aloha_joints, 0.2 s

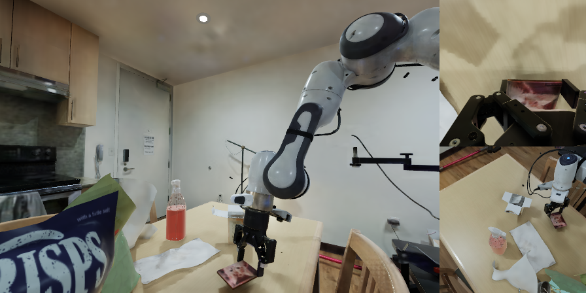R joints -25 46 20 -122 -11 168 -71, 561 10 33, 7 20 -98, -94 35 1, 75. Camera 349 506 364, 54 -84 4, -84 -54 1
[-0.445, 0.796, 0.351, -2.132, -0.190, 2.931, -1.239, 0.85]

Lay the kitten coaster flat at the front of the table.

[-0.543, 0.767, 0.381, -2.193, -0.244, 2.913, -1.372, 0.40]
